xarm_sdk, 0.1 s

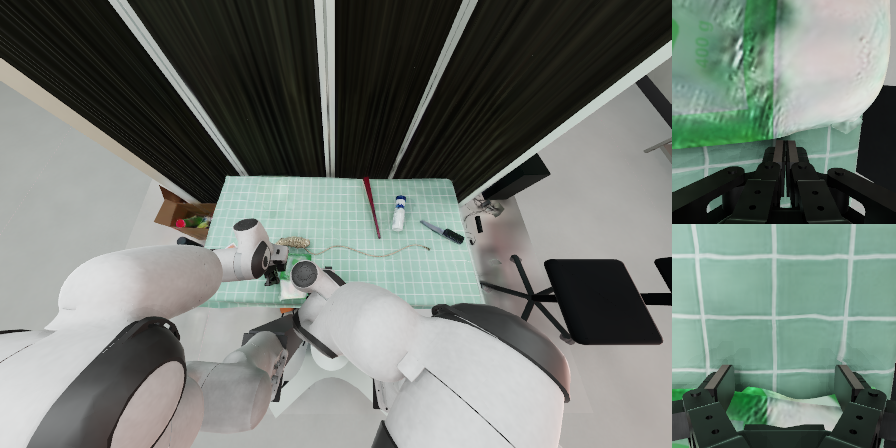R 262 92 18, -1 4 -100, -100 -5 1, 67. L 263 241 24, -42 -9 -91, -90 -9 42, 1. Camera 216 -4 860, 35 1 -94, 6 -100 1
right.set_servo_cartesian([262.1, 91.5, 18.2, 179.6, 2.6, -86.9])
right.set_gripper_position(672)
left.set_servo_cartesian([262.8, 241.4, 24.2, 154.9, -2.5, -83.1])
left.set_gripper_position(13)

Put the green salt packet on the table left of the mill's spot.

right.set_servo_cartesian([258.4, 79.2, 25.2, 180.1, 2.9, -86.3])
right.set_gripper_position(673)
left.set_servo_cartesian([258.6, 250.2, 29.2, 154.9, -3.5, -84.7])
left.set_gripper_position(2)
